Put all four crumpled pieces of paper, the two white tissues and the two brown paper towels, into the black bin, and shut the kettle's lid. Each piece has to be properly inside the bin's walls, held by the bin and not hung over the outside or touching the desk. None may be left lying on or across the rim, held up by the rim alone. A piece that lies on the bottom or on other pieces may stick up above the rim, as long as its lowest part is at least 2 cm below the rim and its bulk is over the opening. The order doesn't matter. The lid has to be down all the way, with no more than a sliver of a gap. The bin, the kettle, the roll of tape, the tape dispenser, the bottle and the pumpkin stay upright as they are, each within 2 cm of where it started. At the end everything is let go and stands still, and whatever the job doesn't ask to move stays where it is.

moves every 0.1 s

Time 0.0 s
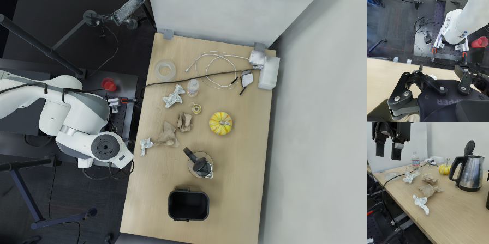C584 R421708249469595501502500600087e336617297

R512498498500500499491
R524496496500500498491
R543494493500499497465
R554493491501499497472
R561492489501499495460
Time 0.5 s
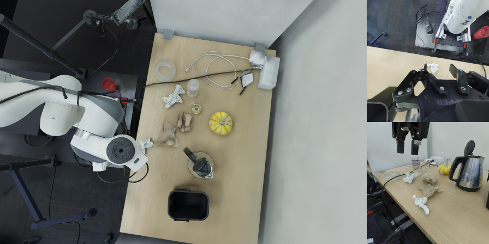C584 R439706246474597501501500600060e349612292

R561491489501499494460
R560491489500499492460
R559491490500499493460
R560493489501498493466
R561493489501498493476
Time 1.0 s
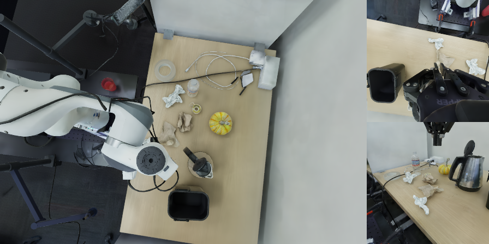C584 R471702239488599500498500600008e371608286

R561493489501498493486
R560494490500498493500
R559497490500499494500
R558501489500499495500
R543507492501499497500
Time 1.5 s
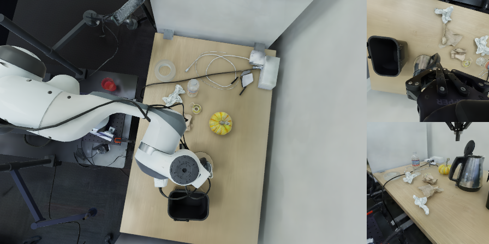C584 R501701234499600500496500600000e392610283

R530512494
R511507498
R504500499
R499498501
hold
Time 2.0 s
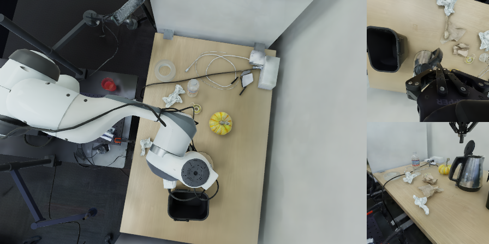C584 R506703233499600500496500600000e399612282

hold
hold
hold
R509504493
R518509486
R526510480
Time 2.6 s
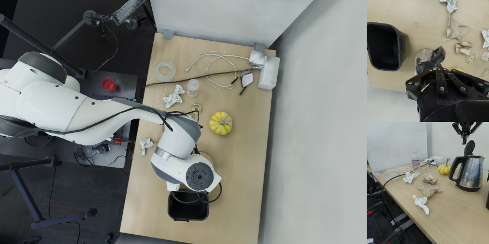C584 R511705229499600500496500600000e404614281

R528508479
R525505481
R523507482
R521513484
R519516486
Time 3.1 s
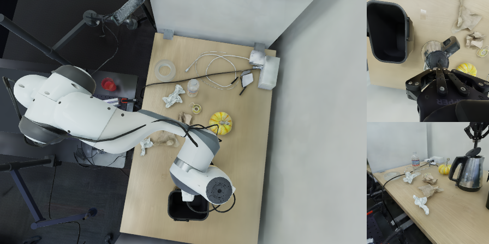C584 R523711220499600500496500600000e418622277

R513518490
R509519493
R505514497
R502511499
R500506500
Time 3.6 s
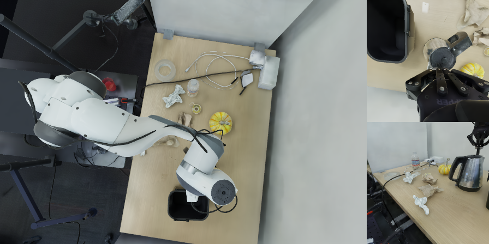C584 R526718217499600500496500600000e423626275

R500506500
R500505500
R501505500
R501505500
R501505499
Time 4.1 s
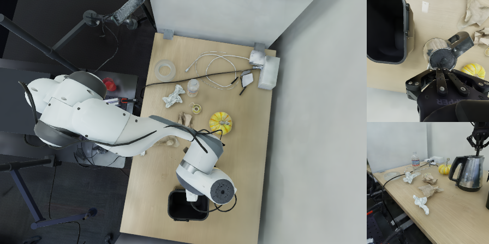C584 R526720217499600500496500600000e422626275

R501506499
R501507499
R501507499
R501507499
R501507499
R501507499
R501507499
R501507499
R501507499
R501507499
R501507499
R501507499
R501507499
R501507499
R501507499
R500495501
R500483502500500499500
R493477518500503499515
R485478533500506499515
R479496549500508499533
R477508554500510498524
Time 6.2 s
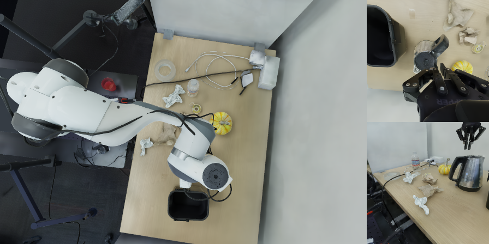C584 R520712233501600501505499600019e412618280

R475517554500512498540
R477517554499513497534
R477518553500514497529
R477519552500514497520
R477520551500514497510
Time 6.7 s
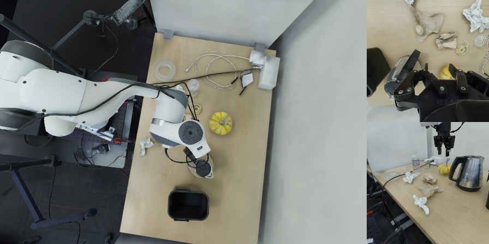C584 R509722262506600502530497595062e397611287

R478519552500515497500
R478520553501515497500
R479520552501514497500
R479521552501513497500
R479522552501512497500
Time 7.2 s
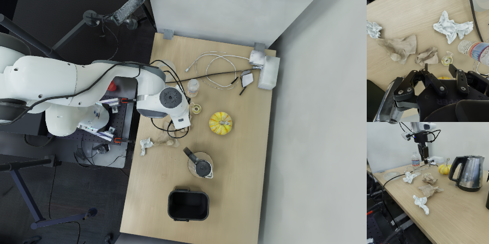C584 R498733290511599502553492584062e389609290

R480524549501511497500
R482526546501510498500
R489525533500506499500
R496523522500504499500
R501512506
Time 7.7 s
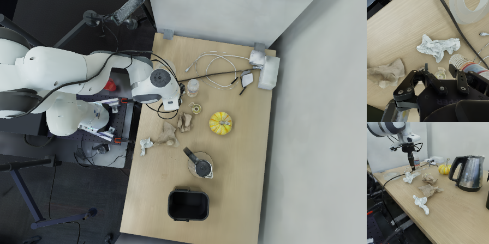C584 R492745308514599502563490577062e391609294

R500504502
R500498499
hold
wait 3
R502512501
R504524503
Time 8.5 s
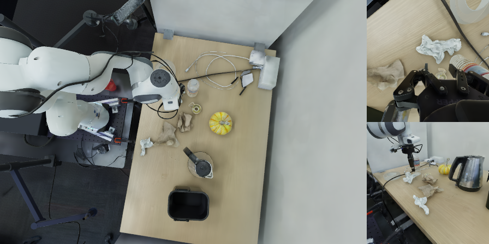C584 R492748309514599502564490576062e394610294

R507537503
R508539502
R507529501
R506521501
R504509500500499500460
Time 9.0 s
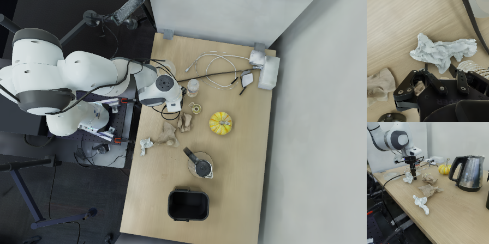C584 R494763309514599502563490577061e408615296

R502504500500499500460
R501501500500500499460
R501501501500500500460
R500501501500500500461
R500501500500500500471
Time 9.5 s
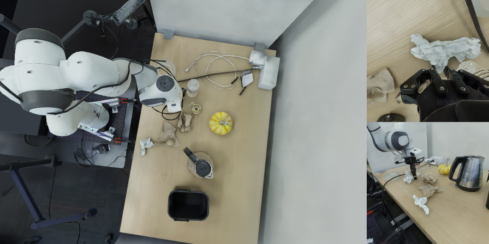C584 R494763309514599502563490577029e408616296

R500501500500500500471
R501501500500500500471
R499488498
R496475496
R492457491500502501490
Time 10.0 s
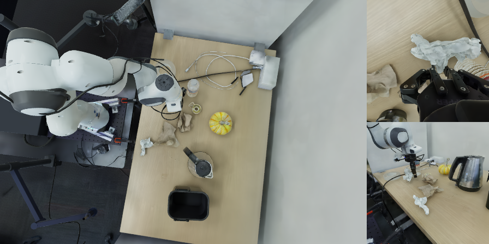C584 R494757308514599501564490576028e403614295

R489450488500503501490
R488461474500504501490
R485476463500505502490
R483485448500507502490
R483483444500508502490
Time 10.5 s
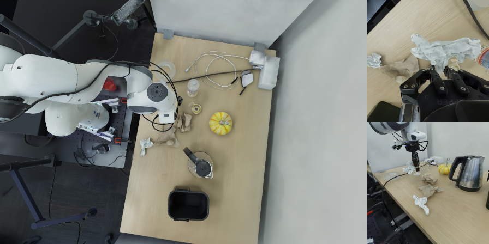C584 R487741290512599500572491569028e385608291

R481481441500508502490
R481483441500508502490
R483485442499509502490
R484485442499510503490
R489484440499511503490
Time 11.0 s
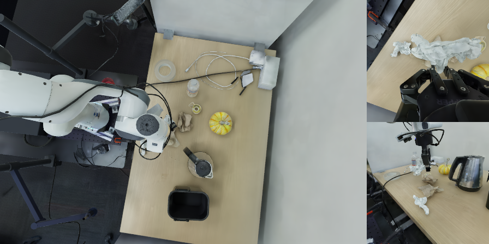C584 R478732259508600497584495554028e375608287

R493483439499511503490
R498483439499510503490
R502485440499510503490
R509484440499511503490
R512484440499511503490
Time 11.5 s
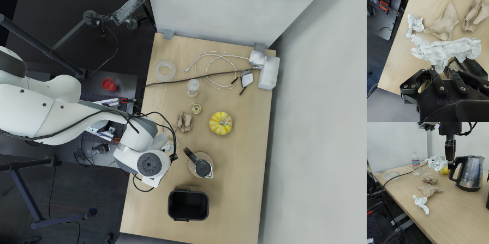C584 R478724226503600494594499535028e382609283

R518484442499511502490
R521485443499510502490
R525485445499510502490
R528485445499510502490
R530485446499509502490
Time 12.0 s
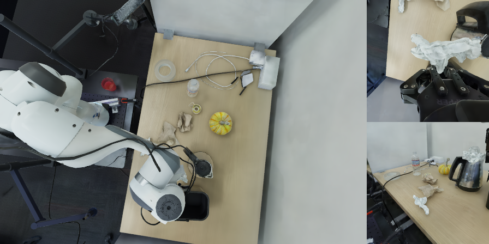C584 R490716196499600491599503516028e402615275

R530487446500508502490
R530490447500507501490
R529493446500506501490
R522502460500504501490
R516508473501503501490
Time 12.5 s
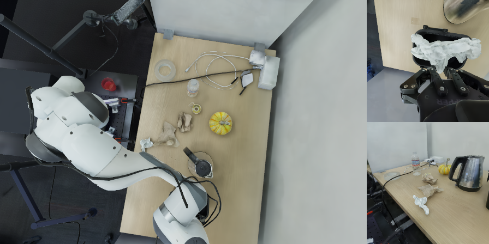C584 R503715171495599490600505505029e421629263

R507506490
R502500498
R500496503
R499498502
hold
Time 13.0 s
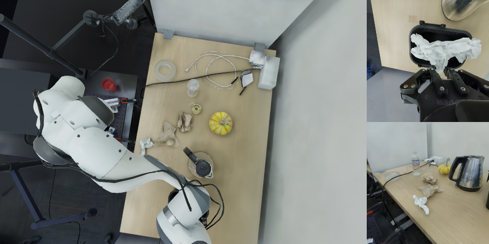C584 R504716169495599490600505504029e423632261

hold
hold
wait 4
R501513501
R502527502
R503543500
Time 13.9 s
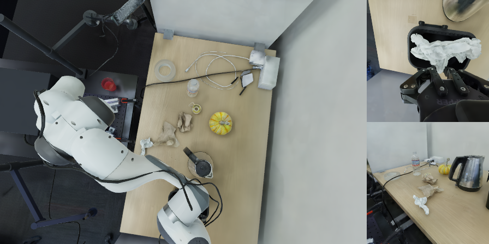C584 R504723170495599491600505504028e424633261

R502547498
R501547498
R501545498
R502543499
R502540499
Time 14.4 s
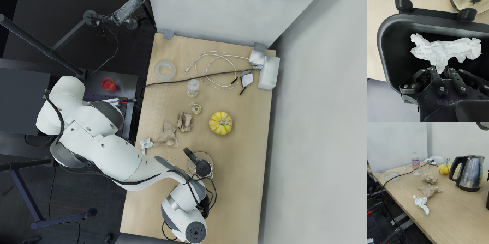C584 R504747170495599491600505504028e429639258

R501531499
R501524498
R501510498499500500520
R502502499499500500520
R501498499499500500520
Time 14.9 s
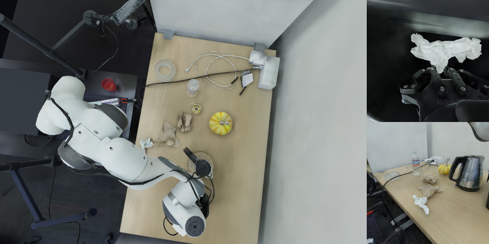C584 R504755170495599490600505504033e432643257

R500499499500500500519
R499500499500500500510
hold
hold
hold
R500487500
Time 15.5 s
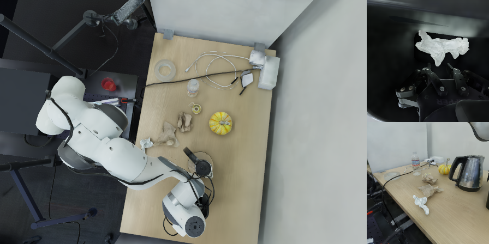C584 R504754170496599490600505504048e431642257

R500474500
R499454501
R499444501
R498442502
R497446503
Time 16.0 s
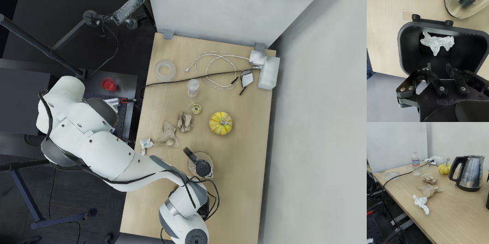C584 R504729170496599490600504505048e424633261

R486462516500504500507
R475473529500508500507
R464489544501510499515
R461495548500511498510
R458504548500513498518
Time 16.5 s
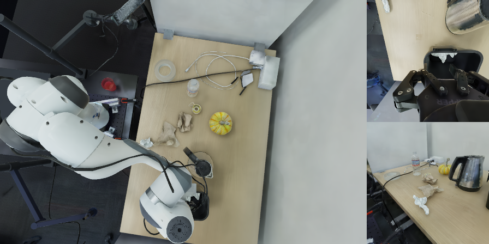C584 R490719188496600492599503488066e408618272

R458506548500514498510
R460508548501515498509
R460508548501516498500
R460509548501516498500
R460509548501516498500
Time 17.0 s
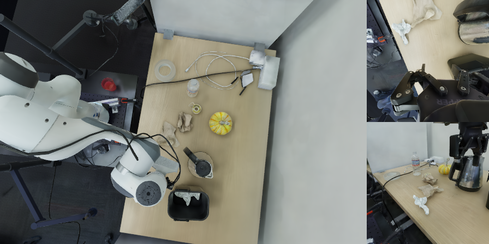C584 R469722214497600496591501459076e383609281

R461511548501515498500
R461513547500515498500
R461517546500515498500
R462520545501514499500
R467529540501511499500
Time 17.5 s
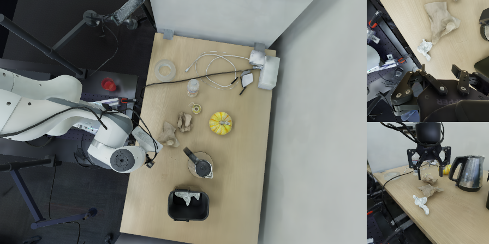C584 R450731239499600500577501437076e360609288

R471535534500510499500
R482536521500507499500
R492531510500505499500
R500515500
R501506499
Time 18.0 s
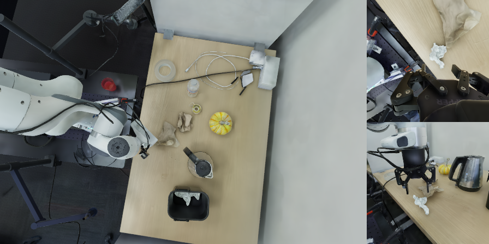C584 R443745247499600500571500429076e360609289

R501497500
hold
hold
hold
R500512500
R500525500
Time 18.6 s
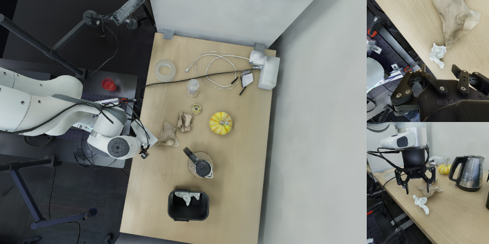C584 R443747247499600500570501429076e362609289

R501538500
R502540499
R503530499
R502523499
R502510500500499499460
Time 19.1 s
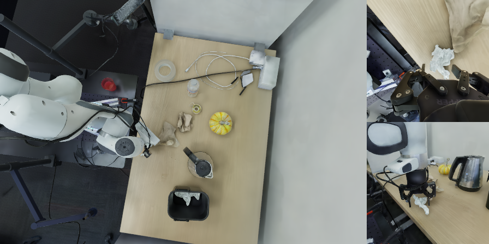C584 R443763247499600500571500429074e381608283

R501504500500499500460
R500500500500500500460
R500501500500500500460
R500501500500500500460
R500501500500500500460
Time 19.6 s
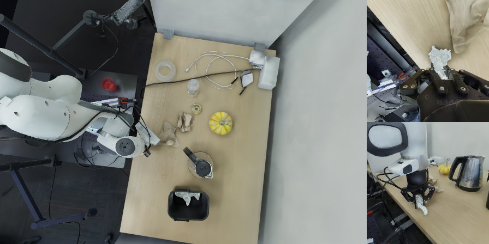C584 R444763247500600500571500430030e382608282

R500501500500500500468
R500501500500500500471
R500501500500500500471
R499488498500500500471
R498476497
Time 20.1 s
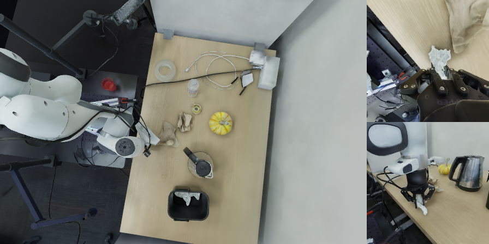C584 R444761246500600500571500430029e379608283

R495455494500497500490
R492444492500494500490
R496445491500492500490
R500451491500491501490
R517464479499489501490
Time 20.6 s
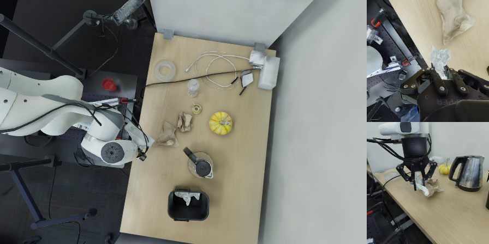C584 R443736242501600500580499440029e355610290

R529469467499487501490
R538477458500485501490
R540481457501484501490
R541483457501484501490
R540484457501483501490
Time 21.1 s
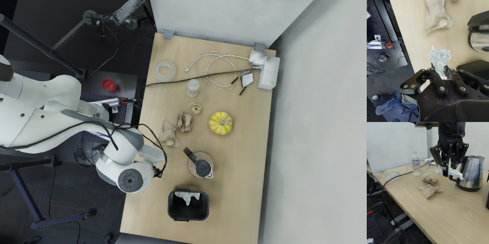C584 R463725220500600500594500466029e374608283

R542485457501483501490
R542485456500483500490
R541486456500484500490
R541486457501484500490
R541487457501485501490
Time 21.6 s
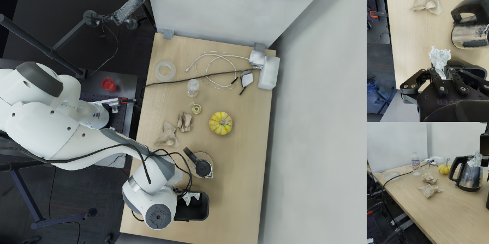C584 R484718198500600499600500497029e400614275

R542488456501486501490
R541492457501488501490
R541494458501490500490
R530502468501493500490
R520508479501495500490
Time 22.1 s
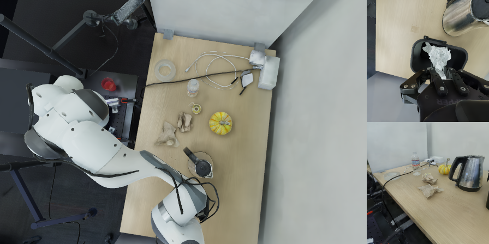C584 R503717178500600500599500515029e421628265

R507506491
R502499497
R499496501
R499497501
hold
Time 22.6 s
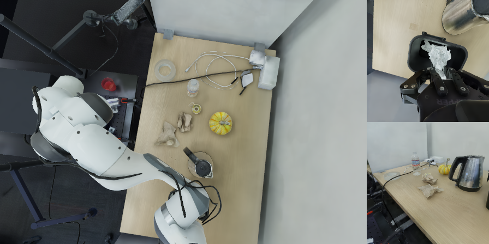C584 R504718176500600500599500517028e423631263

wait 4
R500511500
R500523500
R500537500
R501541500
R501542500
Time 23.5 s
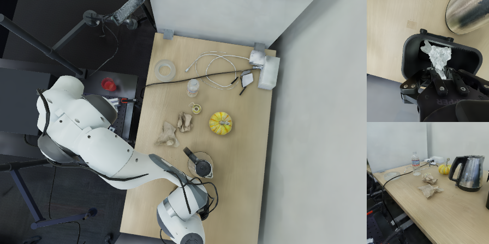C584 R504733177499600500599501516028e426634262

R501541499
R501537499
R501532500
R501525500
R501521500
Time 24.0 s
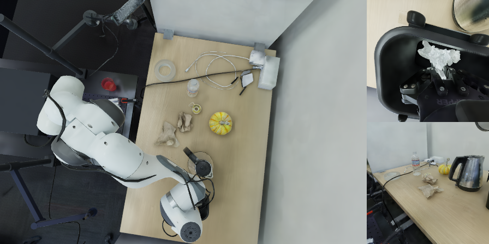C584 R504750177500600500599500516028e430639260

R500510499500500500520
R500501500500500500520
R501497500500500499520
R500499500500500500513
R499501501
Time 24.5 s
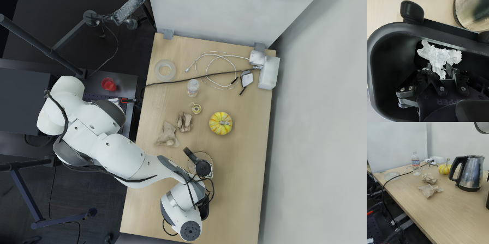C584 R504752176500600500599500516048e431640259

hold
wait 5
R500487500
R500474500
R499453500
R499444500
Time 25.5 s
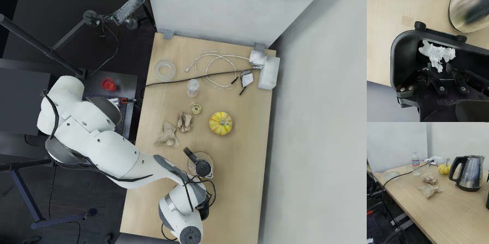C584 R504738176500600500599500517048e427635262

R499444504
R499451508
R498465528500502501514
R497474545500504501514
R496486560500504500525
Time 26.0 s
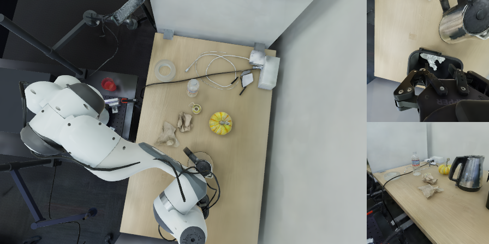C584 R505717191500600501599500513062e418624269

R496492560499504500515
R494500559499505500525
R496501560499506500516
R497502561499506500509
R496502560499506500500
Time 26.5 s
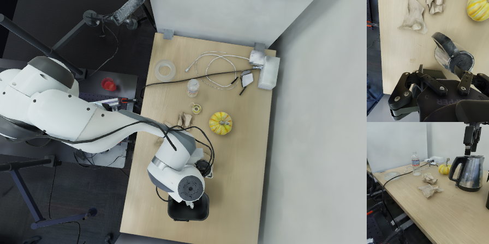C584 R503717223500600501600500503087e404614280

R497502560499506500500
R496502560499506500500
R497503559499507500500
R497504559499507500500
R497509559499506500500
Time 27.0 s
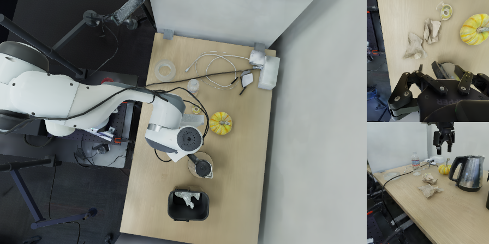C584 R502718253500600501600500493087e395611285

R498512558499505500500
R498522555499505499500
R499529551499505499500
R499542539499505500500
R501549529499504500500
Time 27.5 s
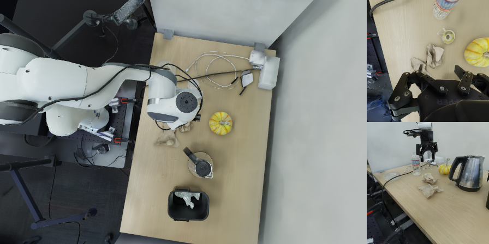C584 R501734283499600500599501483087e396611290

R502544514500503499500
R502533506
R501513500
R502503500
R502498501
